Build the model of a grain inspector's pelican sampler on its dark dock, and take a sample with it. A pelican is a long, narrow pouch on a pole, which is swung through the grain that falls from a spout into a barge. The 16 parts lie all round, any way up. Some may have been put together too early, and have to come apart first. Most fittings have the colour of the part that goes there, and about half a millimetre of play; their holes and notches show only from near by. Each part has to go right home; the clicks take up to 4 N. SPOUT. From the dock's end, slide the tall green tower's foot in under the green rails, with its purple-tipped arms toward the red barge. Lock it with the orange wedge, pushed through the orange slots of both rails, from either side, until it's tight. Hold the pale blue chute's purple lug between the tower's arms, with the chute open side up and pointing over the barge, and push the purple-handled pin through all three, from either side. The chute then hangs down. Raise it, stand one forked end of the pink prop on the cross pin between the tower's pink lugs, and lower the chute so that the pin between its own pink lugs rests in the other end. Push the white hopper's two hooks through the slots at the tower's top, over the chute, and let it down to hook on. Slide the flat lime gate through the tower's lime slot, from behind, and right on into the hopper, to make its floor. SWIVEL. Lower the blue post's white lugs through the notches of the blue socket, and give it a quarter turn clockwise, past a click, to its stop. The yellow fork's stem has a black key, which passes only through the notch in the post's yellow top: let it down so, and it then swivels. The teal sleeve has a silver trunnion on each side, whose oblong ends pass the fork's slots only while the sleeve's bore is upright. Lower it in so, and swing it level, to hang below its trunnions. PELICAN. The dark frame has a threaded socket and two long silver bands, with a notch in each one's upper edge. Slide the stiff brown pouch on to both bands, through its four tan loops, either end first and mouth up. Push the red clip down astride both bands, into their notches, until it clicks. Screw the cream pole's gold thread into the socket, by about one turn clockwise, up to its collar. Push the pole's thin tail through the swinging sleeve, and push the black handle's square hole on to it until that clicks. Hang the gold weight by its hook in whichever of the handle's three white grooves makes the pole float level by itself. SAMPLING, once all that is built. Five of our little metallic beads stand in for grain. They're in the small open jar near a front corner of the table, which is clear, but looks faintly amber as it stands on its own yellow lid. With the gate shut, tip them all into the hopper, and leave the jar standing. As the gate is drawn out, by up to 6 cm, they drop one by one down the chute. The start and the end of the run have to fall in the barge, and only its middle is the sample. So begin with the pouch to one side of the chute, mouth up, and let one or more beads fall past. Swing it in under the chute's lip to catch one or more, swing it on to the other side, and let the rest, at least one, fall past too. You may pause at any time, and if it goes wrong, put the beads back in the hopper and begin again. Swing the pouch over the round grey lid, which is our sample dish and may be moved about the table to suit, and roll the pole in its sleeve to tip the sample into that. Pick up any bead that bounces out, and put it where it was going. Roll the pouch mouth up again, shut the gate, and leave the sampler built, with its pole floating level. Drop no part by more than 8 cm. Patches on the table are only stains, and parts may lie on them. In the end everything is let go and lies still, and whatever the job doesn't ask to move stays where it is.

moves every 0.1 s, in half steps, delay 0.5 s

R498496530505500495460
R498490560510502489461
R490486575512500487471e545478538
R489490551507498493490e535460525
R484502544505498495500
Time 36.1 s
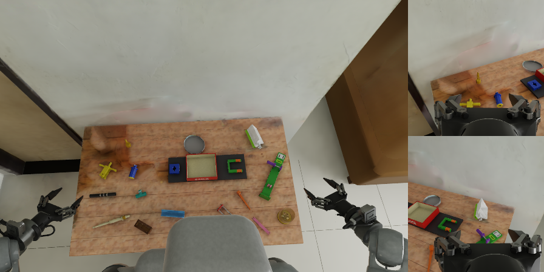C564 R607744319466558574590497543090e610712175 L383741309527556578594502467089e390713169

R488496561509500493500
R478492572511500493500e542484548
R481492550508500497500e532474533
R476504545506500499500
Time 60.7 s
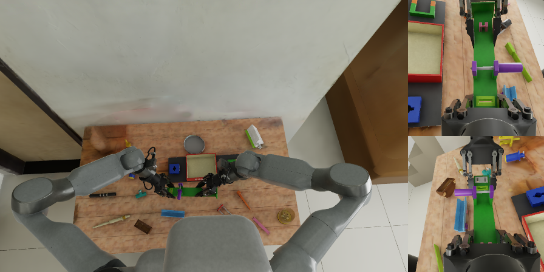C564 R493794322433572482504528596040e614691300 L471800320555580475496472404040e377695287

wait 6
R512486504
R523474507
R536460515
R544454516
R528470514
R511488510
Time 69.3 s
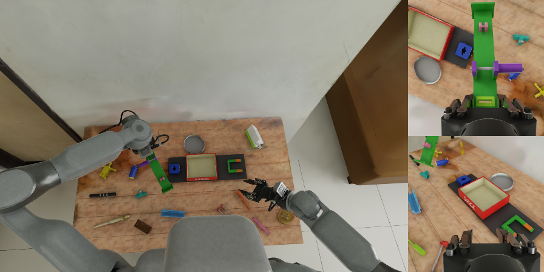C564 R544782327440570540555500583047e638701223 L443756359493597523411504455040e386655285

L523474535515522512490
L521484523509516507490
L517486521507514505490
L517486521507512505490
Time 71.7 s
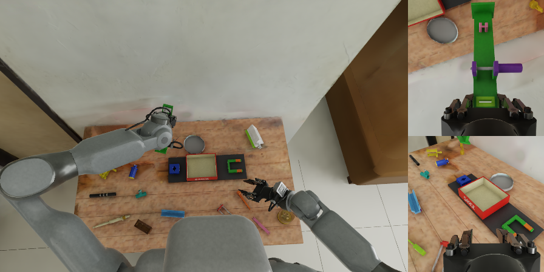C564 R544782327440570540555500583047e638701223 L466735389499575566403483518040e398648291

L521496509504508501490
L521498507504508501490
L525498507504510501490
L531498506504510501490
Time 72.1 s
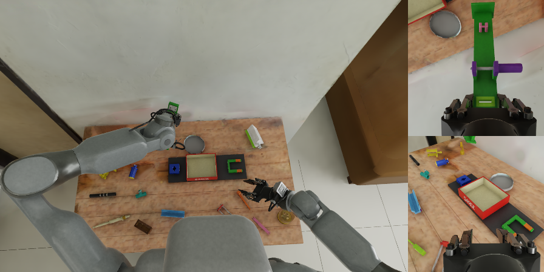C564 R544782327440570540555500583047e638701223 L471734391504572569405481526040e400648293

L531498506504510501490
L531498506504512501490
L529496508504512501490
L527498508504510501490
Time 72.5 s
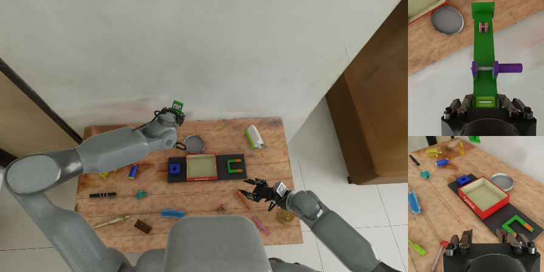C564 R544782327440570540555500583047e638701223 L476733393508571570407479532040e401649294

L530500504504510501490
L532500502502510500490
L532500502502510500490
L530498504504510501490
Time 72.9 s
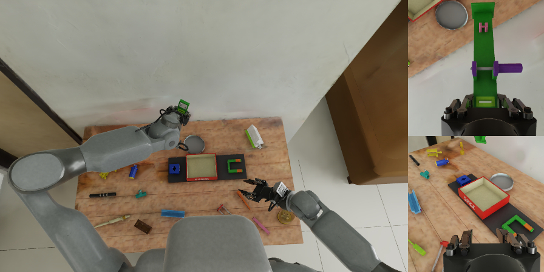C564 R544782327440570540555500583047e638701223 L482732394514569571410478538040e402649295

L530502502504510501490
L532500502502512498490
L532500502502512498490
L520500505502506500490
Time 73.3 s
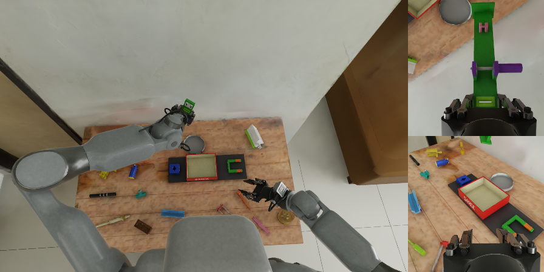C564 R544782327440570540555500583047e638701223 L488732395519567572413477544040e404649297

L524502501502506500490
L528502500502510498490
L533504498502512498490
L531504498502510498490
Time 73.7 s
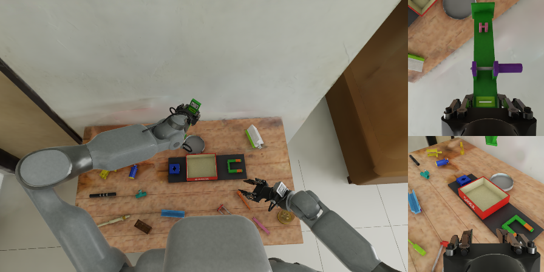C564 R544782327440570540555500583047e638701223 L494732395525566571417476551040e406650298

L533502498502510498490
L533502498500510498490
L531502498502510498490
L526502500502508498490
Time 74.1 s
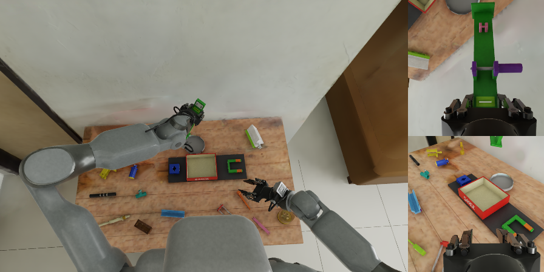C564 R544782327440570540555500583047e638701223 L499732395529565570420476555040e407650299

L527506498500508498490
L529504496500510498490
L531504494500510498490
L531504496500510498490
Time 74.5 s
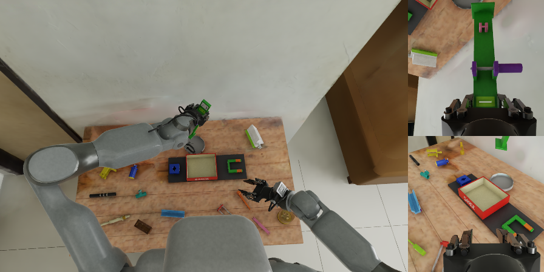C564 R544782327440570540555500583047e638701223 L505732395535564569424476561040e408651300

L531504494502512498490
L529504496502510498490
L531506494500510498490
L527506496500510498490
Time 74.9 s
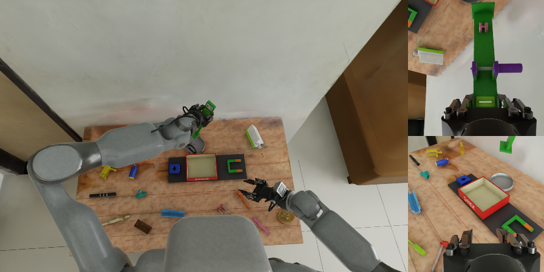C564 R544782327440570540555500583047e638701223 L511733394540563566428477565040e410652302

L525504495501508496490
L527506494501508496490
L532508490500512498490
L530508490498512498490
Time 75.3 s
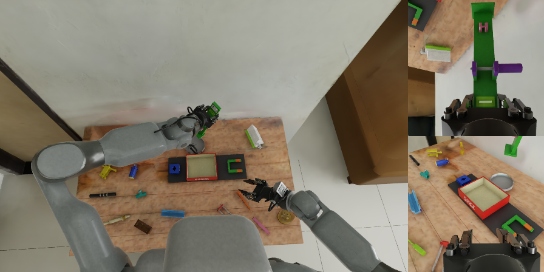C564 R544782327440570540555500583047e638701223 L517734393546562564433477571040e411653303

L527506492499510496490e501518510
L529506492501510496490e500520512
L530508490501510496490
L521504495500508498490
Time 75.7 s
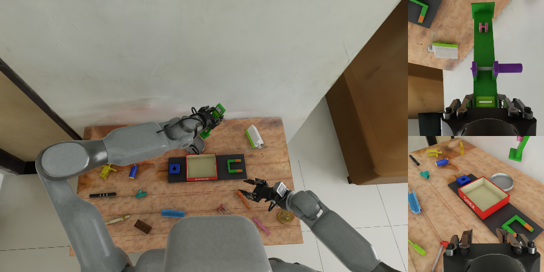C564 R544782327440570540555500583047e638701223 L522735391551561560437478575040e413654305

L521506491498508498490
L526506489498510498490
L528510486499510496490
L528508488499510496490e503520510
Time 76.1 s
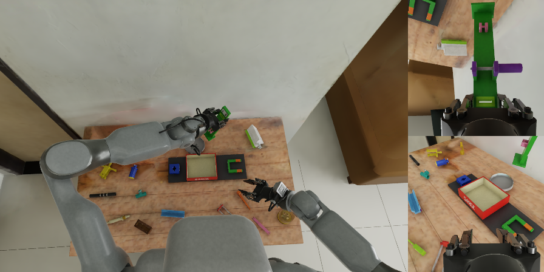C564 R544782327440570540555500583047e638701223 L527736389557560556443480580040e413657306

L528510488499512496490
L528508488499510496490
L526508487499510496490
L519506491500508498490
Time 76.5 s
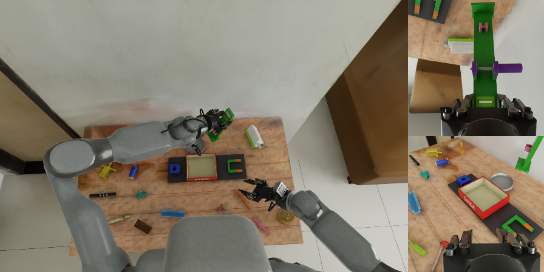C564 R544782327440570540555500583047e638701223 L531737387560560552447481583040e414658307

L515508492500506498490
L520508487499510496490
L525514481497512495490e501526510
L522512485497510495490e501528510
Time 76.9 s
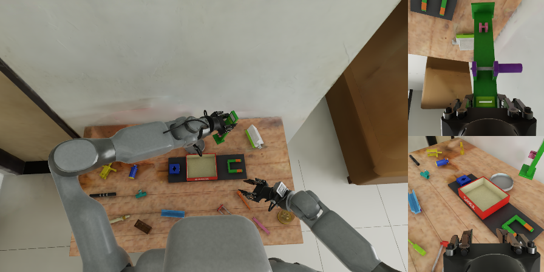C564 R544782327440570540555500583047e638701223 L537739384566559546454484587040e415661309

L524512483497510495490
L522510485499512496490
L522508485498510498490
L518510484498508498490
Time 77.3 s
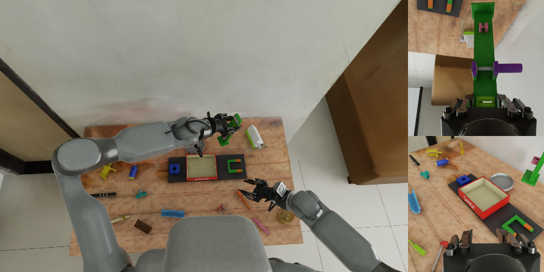C564 R544782327440570540555500583047e638701223 L541740381571558541460485590040e416663310

L519512480497510495490e501526508
L519516478497512495490e499530510
L519514480497512495490
L519512482497512494490
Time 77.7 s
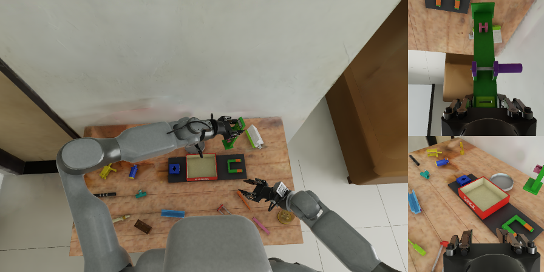C564 R544782327440570540555500583047e638701223 L545742378575557534466488593040e417667312

L521512481497512494490
L514512486496508497490
L512512485496508497490
L514514484497508495490e501526506
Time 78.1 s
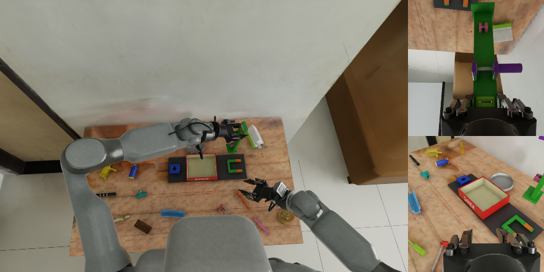C564 R544782327440570540555500583047e638701223 L549745374579556527473491596040e417671313

L517520480497510495490e501532508
L517518478497510495490
L515516482497510495490
L517518478497510495490
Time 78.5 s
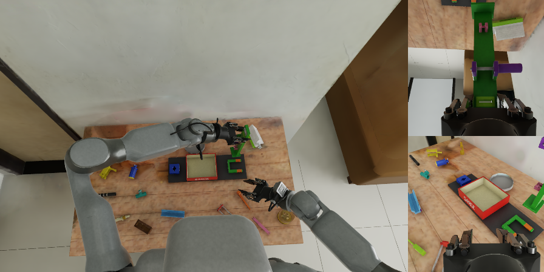C564 R544782327440570540555500583047e638701223 L552746370582554520480494598040e418674314

L514518484496510497490
L516520488498506498490
L519522496e509532507
L519528494498502500490e511538508
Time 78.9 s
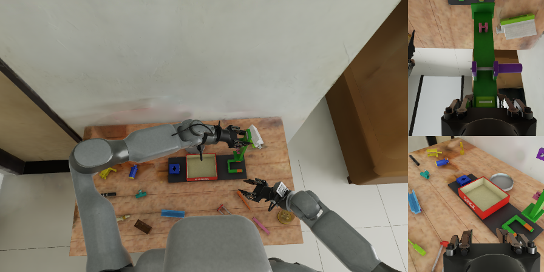C564 R544782327440570540555500583047e638701223 L555750367585552513487497599040e419678316

L521524495
L518520498500502498490
L519518496
L517518496498502500490
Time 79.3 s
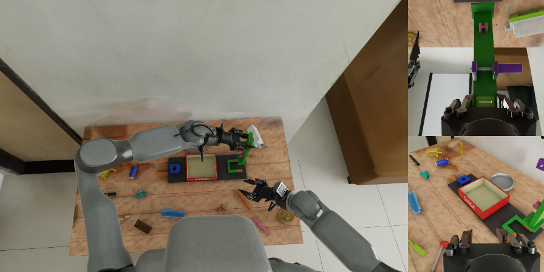C564 R544782327440570540555500583047e638701223 L558753364586550508492498600040e421682317

L515518496
L510518497e504530503
L508514497500502498490e500532502
L508510497
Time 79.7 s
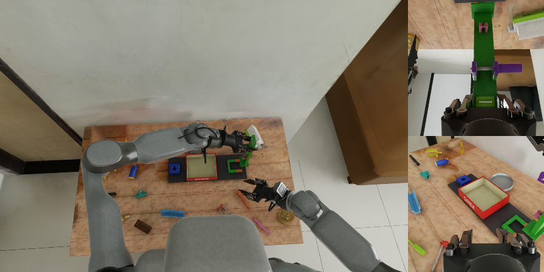C564 R544782327440570540555500583047e638701223 L561757363586550506493499600040e424687318

L506510501
L506512499
L506512499
L504512499
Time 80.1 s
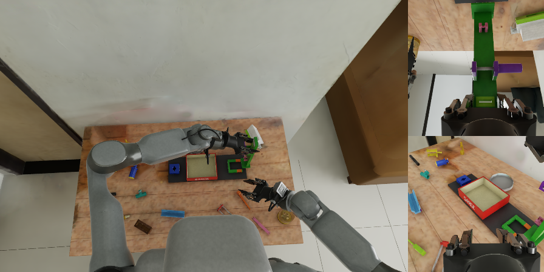C564 R544782327440570540555500583047e638701223 L564761362586550505494500600040e426690319

L504512499e500520500
L505514497e500522500
L504510499
L504510501
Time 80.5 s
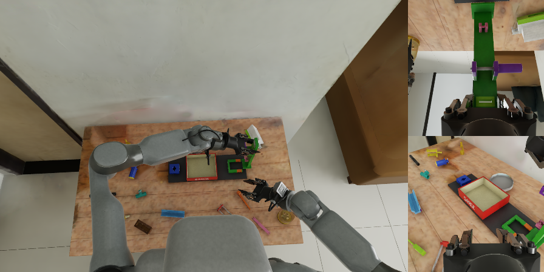C564 R544782327440570540555500583047e638701223 L565762363587549505495500600040e426693319

L504510501
L506510497
L505510497
L505512497
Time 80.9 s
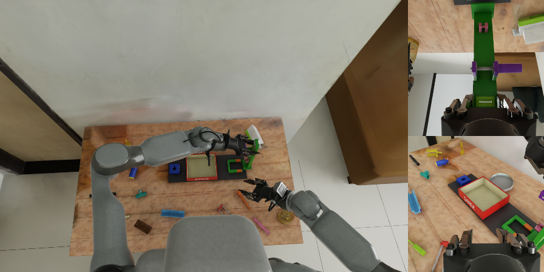C564 R544782327440570540555500583047e638701223 L565765362587549505495500600040e426696319

L505510497
L502506498
hold
hold
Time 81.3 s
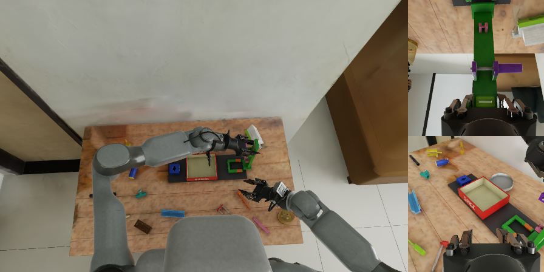C564 R544782327440570540555500583047e638701223 L566766363587549505494500600040e427697319

L503502496
L503502496
L503502496
hold
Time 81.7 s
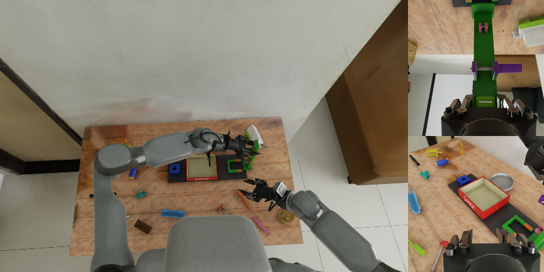C564 R544782327440570540555500583047e638701223 L566767363587549505495500600040e428698319

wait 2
L496502499
L492504499500498502490
L492506499
L490504499
L490500501
L488500500
L488500500
L488500500
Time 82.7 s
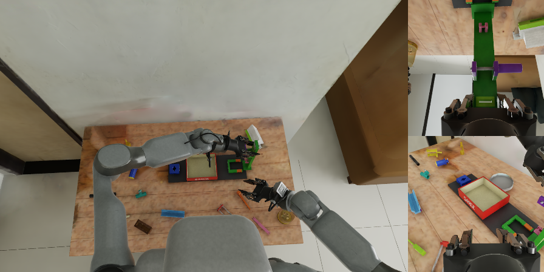C564 R544782327440570540555500583047e638701223 L566768363587549505494500600040e427698319

L488500500
L488500500
L488500500
L492500501
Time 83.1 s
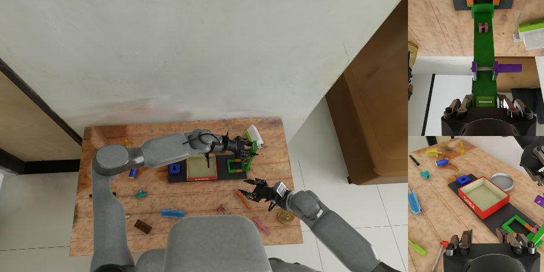C564 R544782327440570540555500583047e638701223 L564768362587550505494500600040e426698319

L496500501
hold
hold
L498500502500500500514
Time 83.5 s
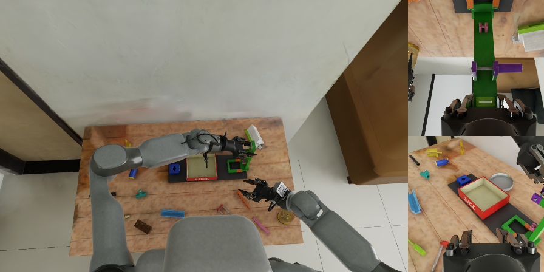C564 R544782327440570540555500583047e638701223 L562768362587550505494500600040e425698318

L498500502500500500512
L498500500500500500510
hold
hold
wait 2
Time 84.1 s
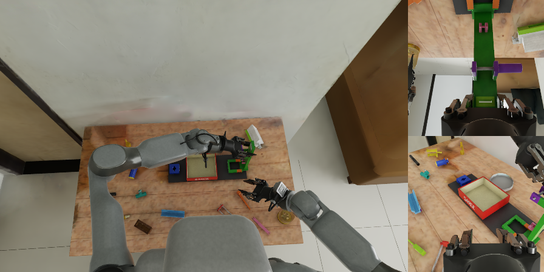C564 R544782327440570540555500583047e638701223 L562768362587550505494500600044e424697318

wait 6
L492494501
L484490500
L478486499
L478488497
R503506505500498500492 L476486497
R507512509500496500492 L474486496
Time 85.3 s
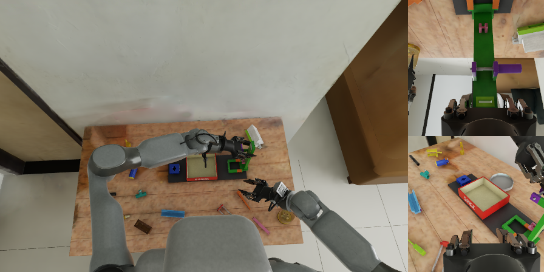C564 R544782327440570540555500583047e638701223 L561768362587550505494500600050e423697318

R511514508498496500494 L478488497
R513518510498496498486 L486492496
R514522514498494498487 L491496495
R516526514496492497491 L490496497
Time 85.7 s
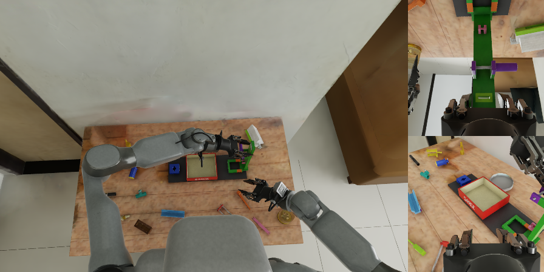C564 R544782327440569540555500583046e638700224 L557766362587550506494500600050e420695317

R518526515496492497500 L490496497
R516526516496494497500 L490494497
R516526514496494497500 L490494497
R516526514496492497500 L490494499
